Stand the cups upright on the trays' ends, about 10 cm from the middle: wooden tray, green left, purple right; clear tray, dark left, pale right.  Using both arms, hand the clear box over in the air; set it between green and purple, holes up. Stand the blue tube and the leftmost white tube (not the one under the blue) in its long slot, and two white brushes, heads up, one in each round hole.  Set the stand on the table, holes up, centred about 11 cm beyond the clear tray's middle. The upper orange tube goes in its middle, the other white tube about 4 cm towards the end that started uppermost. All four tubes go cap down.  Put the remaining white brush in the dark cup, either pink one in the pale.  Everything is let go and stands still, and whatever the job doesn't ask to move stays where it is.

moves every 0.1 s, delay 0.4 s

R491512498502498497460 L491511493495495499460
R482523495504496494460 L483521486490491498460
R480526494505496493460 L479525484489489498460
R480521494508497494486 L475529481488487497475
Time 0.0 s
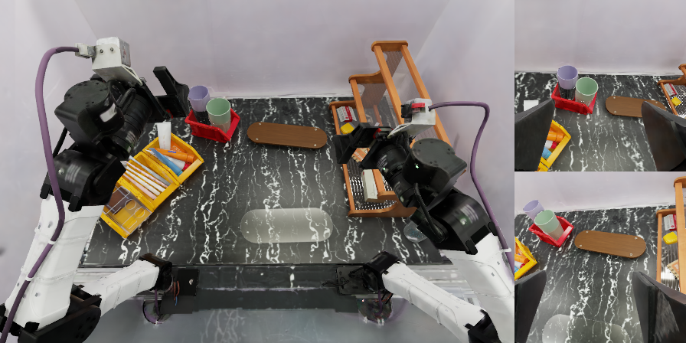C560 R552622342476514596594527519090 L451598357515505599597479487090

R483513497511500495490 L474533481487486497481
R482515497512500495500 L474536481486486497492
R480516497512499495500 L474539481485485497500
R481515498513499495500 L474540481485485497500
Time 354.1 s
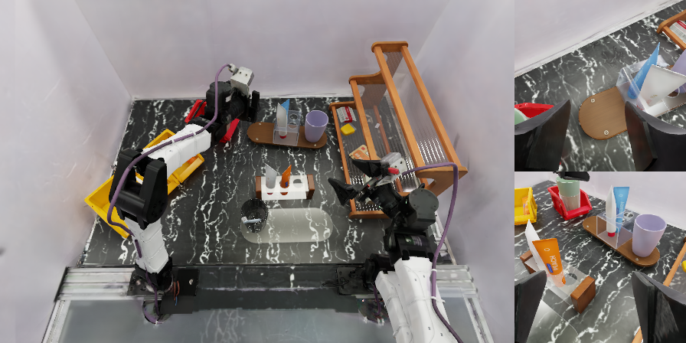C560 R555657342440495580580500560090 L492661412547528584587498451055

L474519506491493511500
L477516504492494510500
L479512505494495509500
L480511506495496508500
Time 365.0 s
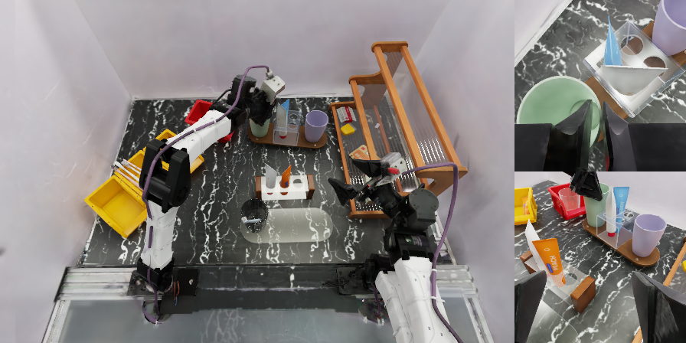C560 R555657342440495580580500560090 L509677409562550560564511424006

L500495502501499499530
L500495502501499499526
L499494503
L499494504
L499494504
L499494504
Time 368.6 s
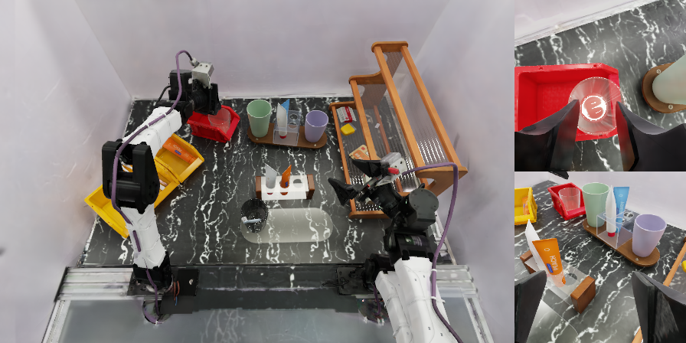C560 R555657342440495580580500560090 L460676421538549578592489463035

L483519514500494500500
L485518513500494500500
L487516512500495500500
L488515511500495500500
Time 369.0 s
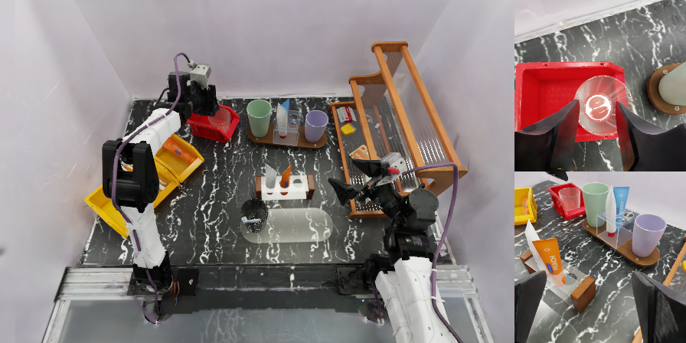C560 R555657342440495580580500560090 L458677421537549579593488464035

L489515511500495501500
L489515511500495501500
L489515511500495501500
L489515511500496501500
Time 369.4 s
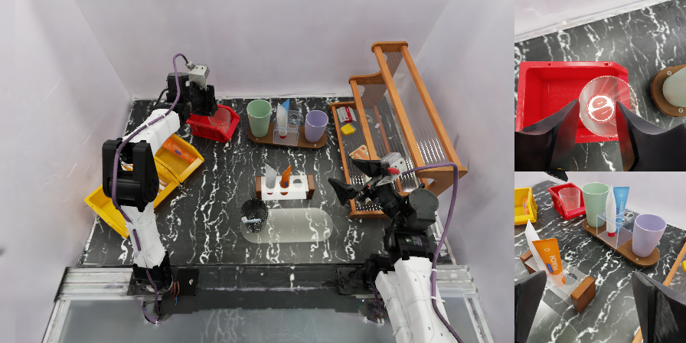C560 R555657342440495580580500560090 L457678422536549579593488466035

L489515511500496500500
L490514509499496500500
L491509508500496500500
L492507508501497501500
L492507508
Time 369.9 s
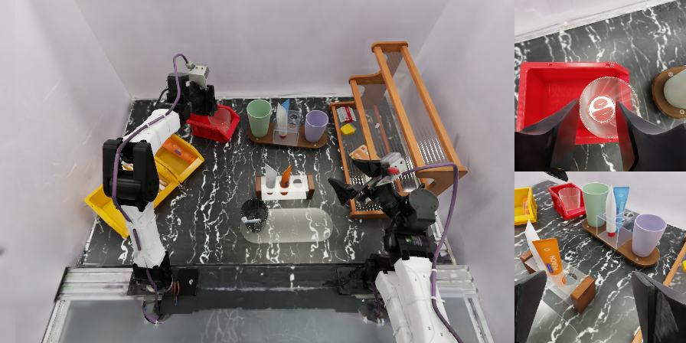C560 R555657342440495580580500560090 L457679423535549580593488466035

L493507507
L493507507
L492507507
L493507507
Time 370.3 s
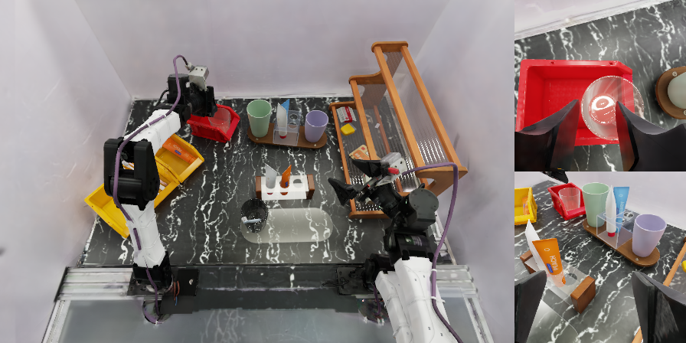C560 R555657342440495580580500560090 L456680423534549580594487467035

L493507507
L493507507
L493507507
L493507507
L493507506
L494504505
L496500503
L499497502
L500497502
L500497501
L500497501
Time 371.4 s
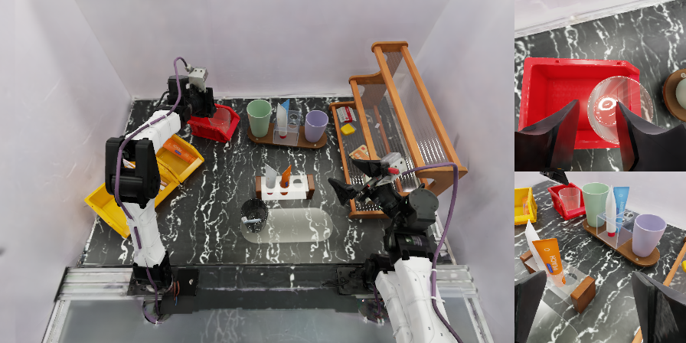C560 R555657342440495580580500560090 L454683424533550580594488469035

L499506504
L497515507
L498524508
L499530508
L500526505
L502518505
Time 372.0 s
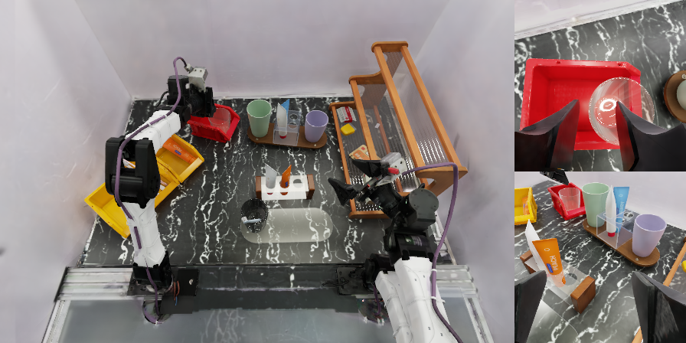C560 R555657342440495580580500560090 L454684426532549581594488469035

L501507503
L501500503
hold
hold
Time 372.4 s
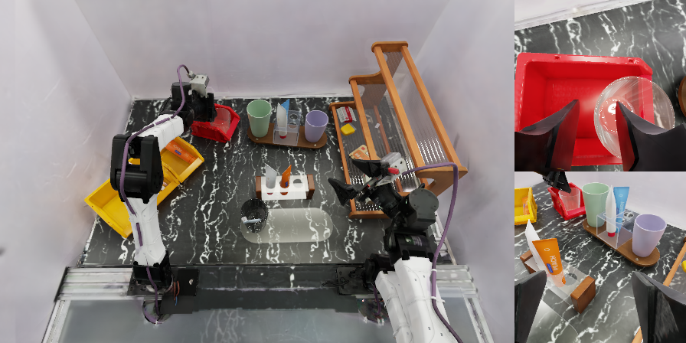C560 R555657342440495580580500560090 L454693427532551580595488470035

hold
hold
L501502499500500500465
L501502499499500499465
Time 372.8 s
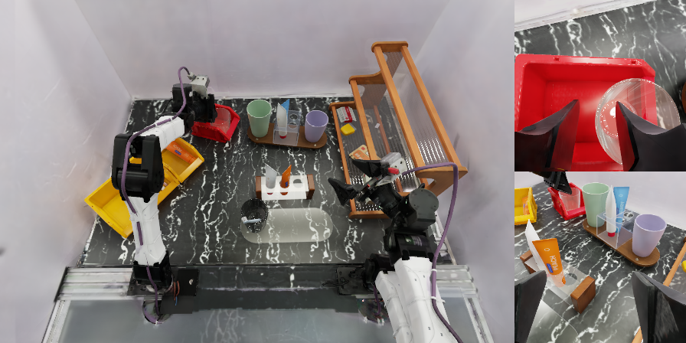C560 R555657342440495580580500560090 L454693427532549581595488470035

L501502499499500499478
L500502499499500500494
L500501499499500500494
L500501499499500500494
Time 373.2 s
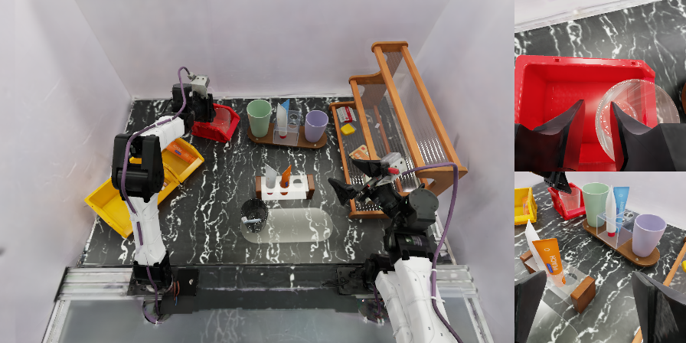C560 R555657342440495580580500560090 L454692428532549581595488470007

hold
L500501499
L501490499
L501478500
L502465501
L502454502
L502443503
L502439501
L501438496
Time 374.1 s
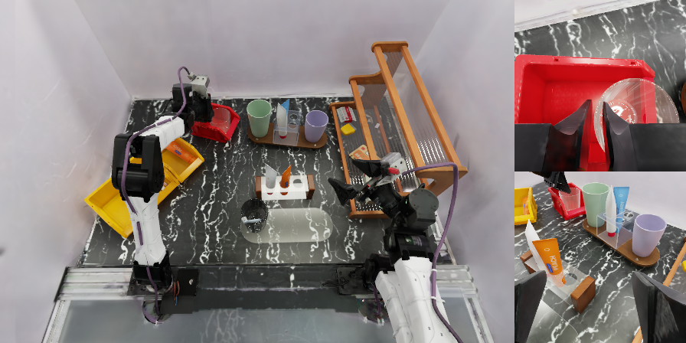C560 R555657342440495580580500560090 L454691428532551580595487470007

L501436492
L498428478
L495420465503501500494
L495429468504501499494
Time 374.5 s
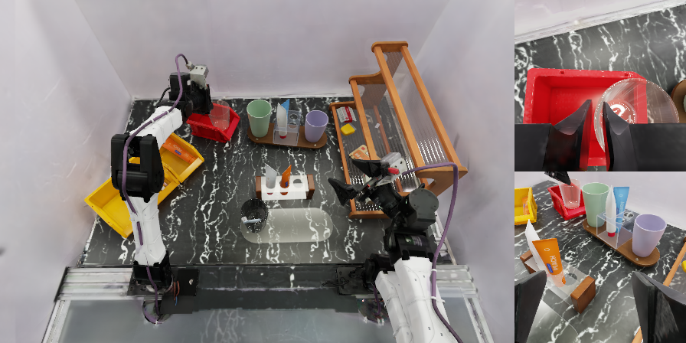C560 R555657342440495580580500560090 L454682429532552579595487470007

L493426460505502499494
L490432453504502499494
L490437441501503500494
L490435434501504500494
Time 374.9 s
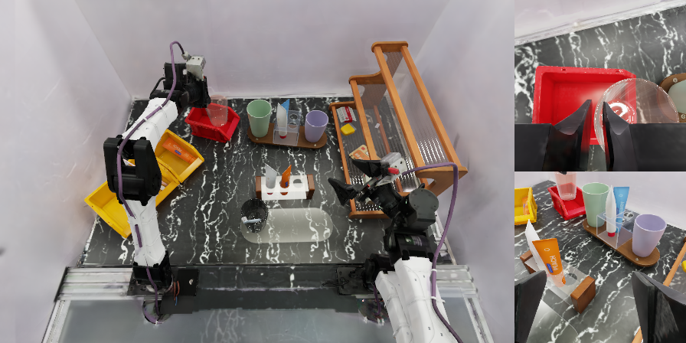C560 R555657342440495580580500560090 L453669424532553579595487470007

L495449450501504500494
L500455447501505500494
L504463442499505500494
L509470439497505500494
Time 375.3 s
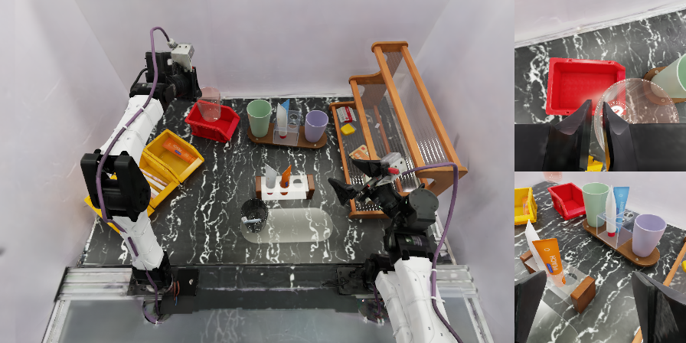C560 R555657342440495580580500560090 L449651411531550580595488471007

L514467438499505500494
L517468442501505499494
L517479455500505499494
L518487458499504500494
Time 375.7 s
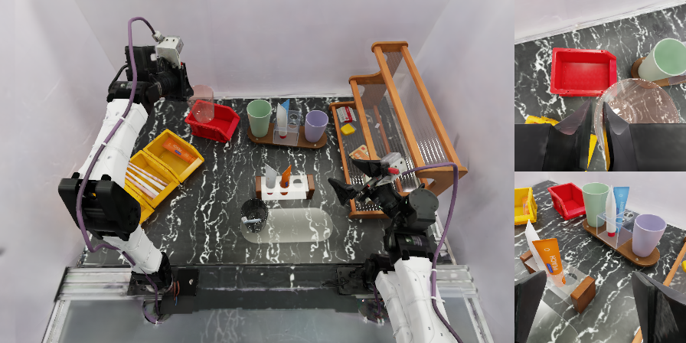C560 R555657342440495580580500560090 L448639396532550580594488469007

L519491459498503500494
L523492453498502500494
L519489459
L519487459500501498494
